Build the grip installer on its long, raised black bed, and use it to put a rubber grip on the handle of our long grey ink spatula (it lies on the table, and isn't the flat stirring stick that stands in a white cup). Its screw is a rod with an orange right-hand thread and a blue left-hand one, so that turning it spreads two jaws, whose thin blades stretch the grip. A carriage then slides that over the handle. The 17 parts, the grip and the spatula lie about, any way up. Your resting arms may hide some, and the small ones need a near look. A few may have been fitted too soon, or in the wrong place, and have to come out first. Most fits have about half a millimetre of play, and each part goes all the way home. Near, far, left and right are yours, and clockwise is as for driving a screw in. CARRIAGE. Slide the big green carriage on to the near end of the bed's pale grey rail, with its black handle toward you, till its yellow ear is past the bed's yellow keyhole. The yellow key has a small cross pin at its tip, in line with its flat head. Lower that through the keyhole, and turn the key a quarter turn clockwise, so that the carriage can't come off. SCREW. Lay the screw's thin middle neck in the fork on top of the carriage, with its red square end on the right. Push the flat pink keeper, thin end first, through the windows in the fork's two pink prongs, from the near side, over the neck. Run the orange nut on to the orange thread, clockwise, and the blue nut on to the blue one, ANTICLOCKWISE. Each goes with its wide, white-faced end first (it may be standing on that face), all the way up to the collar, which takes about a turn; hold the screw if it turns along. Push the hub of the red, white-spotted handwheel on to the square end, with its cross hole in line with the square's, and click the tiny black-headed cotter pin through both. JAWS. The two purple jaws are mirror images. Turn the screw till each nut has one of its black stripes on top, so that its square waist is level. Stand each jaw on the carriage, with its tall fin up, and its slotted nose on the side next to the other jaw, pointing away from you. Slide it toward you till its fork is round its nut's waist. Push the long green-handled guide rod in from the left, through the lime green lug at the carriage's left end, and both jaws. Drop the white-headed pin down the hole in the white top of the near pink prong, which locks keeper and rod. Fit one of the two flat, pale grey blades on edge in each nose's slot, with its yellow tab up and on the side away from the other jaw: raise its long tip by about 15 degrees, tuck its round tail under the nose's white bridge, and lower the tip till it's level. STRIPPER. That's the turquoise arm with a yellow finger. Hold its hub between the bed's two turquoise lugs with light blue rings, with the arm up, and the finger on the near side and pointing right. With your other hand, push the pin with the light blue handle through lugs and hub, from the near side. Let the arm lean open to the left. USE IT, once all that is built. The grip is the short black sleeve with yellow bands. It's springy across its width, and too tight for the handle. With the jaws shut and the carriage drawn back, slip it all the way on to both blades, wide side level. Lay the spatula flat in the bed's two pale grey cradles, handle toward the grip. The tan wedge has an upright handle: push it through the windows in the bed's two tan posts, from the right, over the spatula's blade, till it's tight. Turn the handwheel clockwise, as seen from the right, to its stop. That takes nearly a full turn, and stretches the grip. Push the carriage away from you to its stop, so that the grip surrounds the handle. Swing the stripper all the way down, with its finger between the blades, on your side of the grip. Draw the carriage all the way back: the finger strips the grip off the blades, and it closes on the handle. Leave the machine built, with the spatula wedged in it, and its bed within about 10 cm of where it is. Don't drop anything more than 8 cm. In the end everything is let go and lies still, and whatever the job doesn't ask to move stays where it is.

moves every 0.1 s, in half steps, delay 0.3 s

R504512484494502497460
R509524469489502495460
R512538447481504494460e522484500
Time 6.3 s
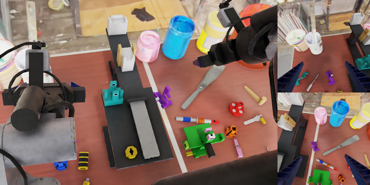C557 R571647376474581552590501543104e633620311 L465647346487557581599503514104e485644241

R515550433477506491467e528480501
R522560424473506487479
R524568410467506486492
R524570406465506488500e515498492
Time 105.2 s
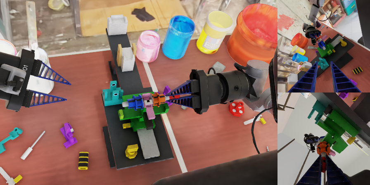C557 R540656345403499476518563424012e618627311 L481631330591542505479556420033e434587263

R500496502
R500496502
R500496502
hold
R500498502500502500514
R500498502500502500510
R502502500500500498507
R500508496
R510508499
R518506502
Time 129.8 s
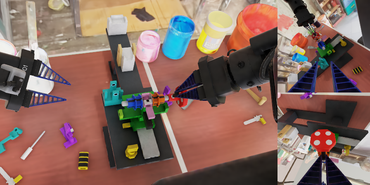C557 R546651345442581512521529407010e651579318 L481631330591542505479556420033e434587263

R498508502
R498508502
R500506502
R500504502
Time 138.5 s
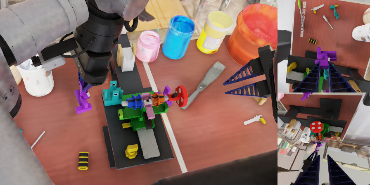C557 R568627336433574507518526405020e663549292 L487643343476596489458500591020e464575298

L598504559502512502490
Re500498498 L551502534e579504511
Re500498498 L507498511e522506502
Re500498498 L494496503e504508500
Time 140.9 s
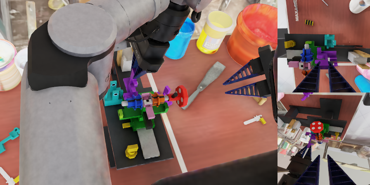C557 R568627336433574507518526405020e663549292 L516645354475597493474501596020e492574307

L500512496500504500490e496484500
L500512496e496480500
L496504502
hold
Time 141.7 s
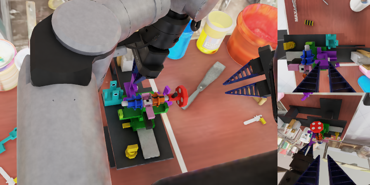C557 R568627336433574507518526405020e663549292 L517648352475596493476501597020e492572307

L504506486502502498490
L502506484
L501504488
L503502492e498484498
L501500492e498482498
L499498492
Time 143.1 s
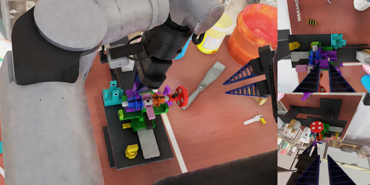C557 R568627336433574507518526405020e663549292 L518649346475597494477500597020e487569306

L501500494
L503500494
hold
hold
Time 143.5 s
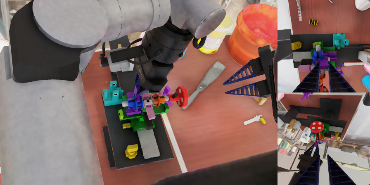C557 R568627336433574507518526405020e663549292 L519649344475597494477500597020e486567306

hold
hold
L502498498
L502498496500498502490
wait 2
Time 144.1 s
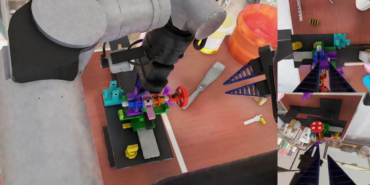C557 R568627336433574507518526405020e663549292 L519649343475597494477500597020e486566306

hold
hold
R497512508505490494511 L500500500500500500514
R494524515511482491511 L500500500500500500510
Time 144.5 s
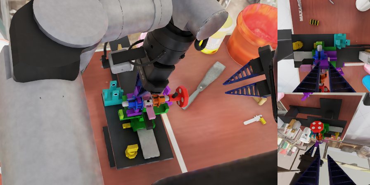C557 R568627336433574507518526405020e663550293 L519649343475597494476500597020e486566306

R489536531517470488507 L500500500500500500507
R486550537522460484500
R481558548526454483500 L502492500
R480566552528448479500 L504484502
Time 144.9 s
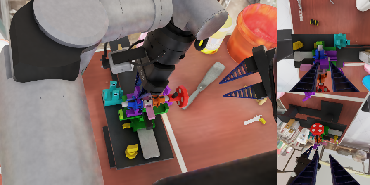C557 R568632337436577504530530409029e663556297 L519649343475597494476500597029e486566306

R480570554529446477500 L510468503
R480570554529446477500 L512458503
R480570552529446477500 L490460497500494484500e459470485
R480570552529446477500 L467468488498484468500e405476471
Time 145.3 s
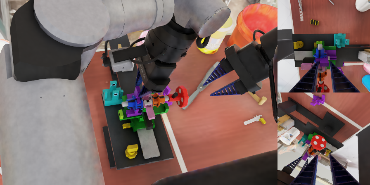C557 R565643345446584499561538430030e657572311 L520648343475597494476500597029e487566306

R480572552529446477500 L433476483497476453500
R482572550529446475500 L429486472494472443500
R482572550529446475500 L419490471494468441500
R482572550529446475500e427540520 L421490471494470441500
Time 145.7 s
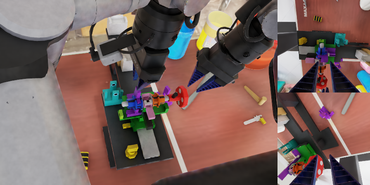C557 R561658356462593500589536471030e642584325 L518639343486599492470503595029e478560303

R485568547527450477500e436538513 L419488471494470441500
R486562539522456480500 L418488473494468441500
R490550533520464484500 L422490477494468447500
R491540525515470488500 L426494480495470453500
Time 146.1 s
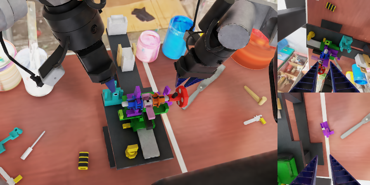C557 R556675368479597511596518523030e625591332 L501635336537592490457526586029e446566283

R494528519511480491500 L441494484496478461500e475540451
R494518513507488495500 L447498486495482469500e484538466
R497508508504494496500 L469496493496486477500
L477502493498490486500
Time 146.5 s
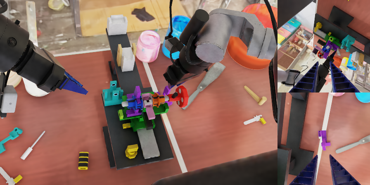C557 R554685375486597520587503548030e616596333 L487632331570571499454546576029e435573267

L489500495501496492500
L492502497
hold
hold
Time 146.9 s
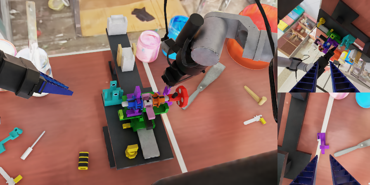C557 R554687376487597522585499552030e614597333 L481632330580560504456554571029e433578263

hold
R498514502
R495528506498500502500
R497536508
R499538508
R499532506
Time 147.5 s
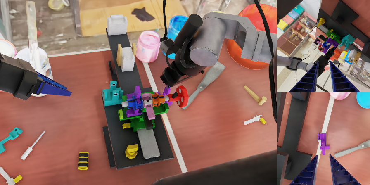C557 R553687376487597522585499552030e613597333 L481632329580560504456554571029e432578262

R502526504
R502516504
R500512502
R502506502
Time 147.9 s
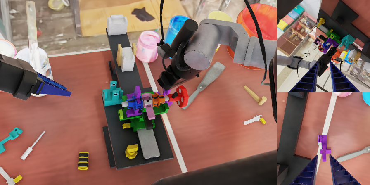C557 R552695378486597521585501552030e609601332 L480632329580560504456554571029e432578262

R502504500
hold
hold
hold
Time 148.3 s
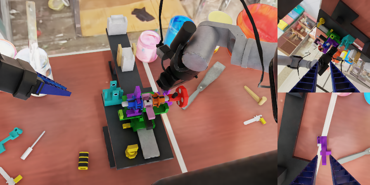C557 R552696378486597521585501552030e608602332 L480632329580560504456554571029e432578262

R502502500500500500470
R502502500500500500470
R502500500500500500483
R500500500500500500492
R500500500500500500492
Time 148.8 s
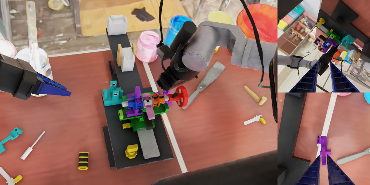C557 R552697378486597521585501552013e608602332 L480632329580560504456554571029e432578262

R500500500500500500492
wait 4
R500480500
R500458500
R494428499502504500492
R487410494502506500492
R479390490500510502492
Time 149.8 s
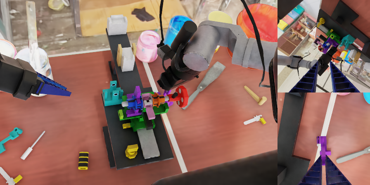C557 R553695378487597521585500552009e609600332 L480632329580560504456554571029e432578262

R475378485500514502492
R473370485502514502491
R474372483502514502492
R466380478502514502492e481462508
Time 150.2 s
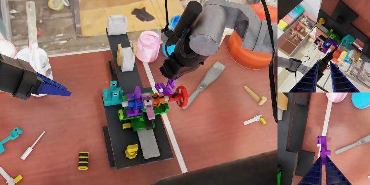C557 R551676376489597522589500545009e612592334 L480632329580560504456554571029e432578262

R459388469502514502492e469464507
R439436451502514502492
R426478440502512500492
R438506441500506500492
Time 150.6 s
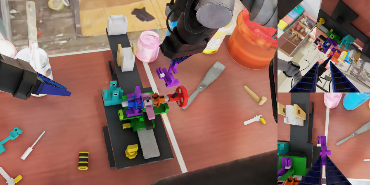C557 R546651372491597523594500534009e610582336 L480632329580560504456554571029e432578262

R452512457502506500492
R469512470
R476506477500502500491
R491500493e490486501
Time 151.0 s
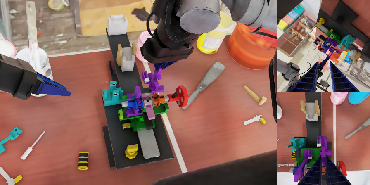C557 R533647361492597524597501525009e600581337 L480632329580560504456554571029e432578262

R496500498e496484502
R502498504
hold
hold
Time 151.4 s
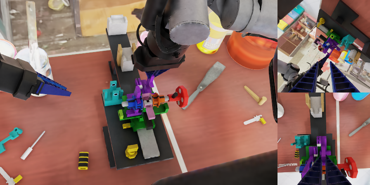C557 R529649357493597524597501524009e596581336 L480632329580560504456554571029e432578262

hold
R501500494
R501504488
R502506484
R504508486
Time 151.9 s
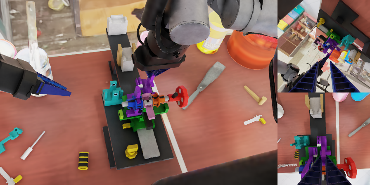C557 R529649357493597525597501523009e596580337 L480632329580560504456554571029e432578262

R503504488
R503502490e500486500
R503500492e500484502
R503500492
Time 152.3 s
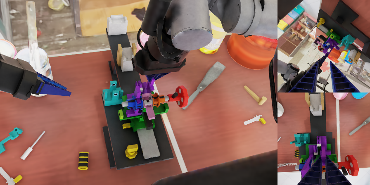C557 R529649354493597525597501523009e597580337 L480632329580560504456554571029e432578262

R503500490
R503500490
R503500490
R503500488
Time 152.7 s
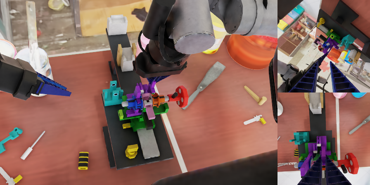C557 R530650353493597525597501523009e598578337 L480632329580560504456554571029e432578262

R503502488
R503502490e498488500
R503502492e498486500
R503500492
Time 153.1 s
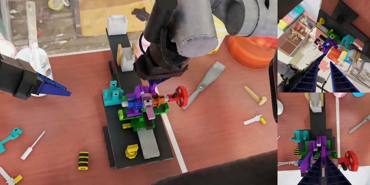C557 R530649351493597525597501523009e598578337 L480632329580560504456554571029e432578262

R503500490
R503500490
R503500490
R503500492
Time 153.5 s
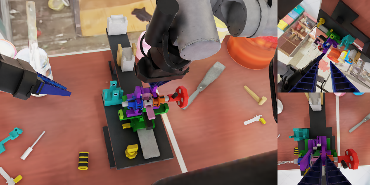C557 R531650349493597525597501523009e599577337 L480632329580560504456554571029e432578262

R503500492
R503500492
R503500494
hold
